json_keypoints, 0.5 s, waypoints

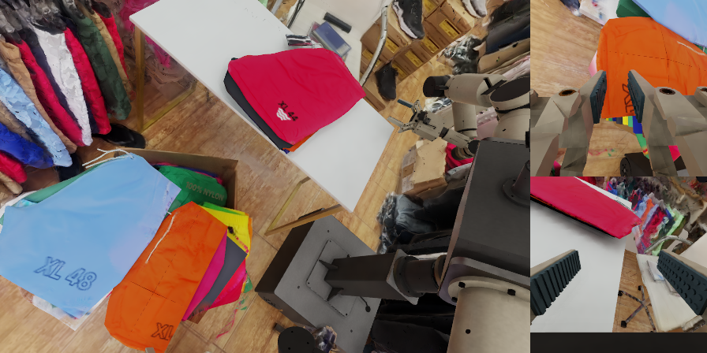R 222 -450 285, 94 1 -34, 13 -93 34, 76. L 381 630 66, 59 -27 -76, 16 -88 44, 22. Camera 516 493 914, -9 -49 -87, -75 -53 38
{"right": {"points": [109.0, -451.8, 325.1, 215.6, -405.5, 268.8, 228.4, -494.6, 300.9]}, "left": {"points": [309.4, 662.4, 156.6, 383.9, 610.9, 75.1, 377.3, 648.2, 56.5]}}

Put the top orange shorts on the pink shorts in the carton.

{"left": {"points": [302.2, 657.5, 196.3, 377.0, 604.6, 116.0, 367.0, 639.7, 94.7]}}
